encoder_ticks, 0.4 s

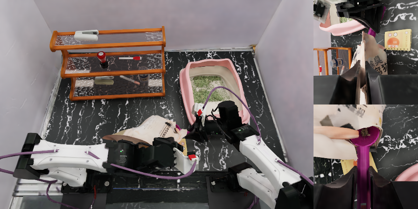R joints 19 54 27 -16 -53 -25, 177 -114 122, 16 89 -42, 95 -25 -16, 20. L joints -90 75 66 -30 -33 31, 99 -38 237, 54 -66 -52, -72 -5 -69, 6. Camera -166 10 934, 51 1 -86, 0 -100 -1
2262,2661,2356,1867,1446,1769,20,1021,2900,2804,1710,1676,2400,6

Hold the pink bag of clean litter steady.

2340,2581,2359,1872,1561,1760,0,1123,2777,2754,1661,1818,2461,0
